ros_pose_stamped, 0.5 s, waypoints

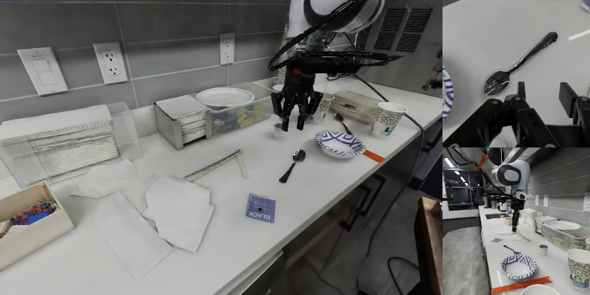R 512 -49 131, -9 14 -99, 69 72 4, 43. Camera 395 498 405, 45 -70 -55, -84 -54 0
pose: {position: {x: 0.5122, y: -0.0491, z: 0.1315}, orientation: {x: -0.368, y: -0.926, z: -0.050, w: 0.069}}
gripper: {position: 0.0434}

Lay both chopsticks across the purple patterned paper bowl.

pose: {position: {x: 0.6074, y: 0.0228, z: 0.1059}, orientation: {x: -0.650, y: -0.755, z: -0.066, w: 0.061}}
gripper: {position: 0.0381}
